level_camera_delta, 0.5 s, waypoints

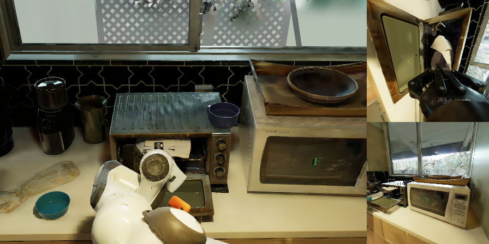R -66 836 1082, -2 58 81, -3 -81 58, 5. Camera 1041, 1 53 85, 100 -1 0

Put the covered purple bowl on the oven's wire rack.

R492505556498499502495
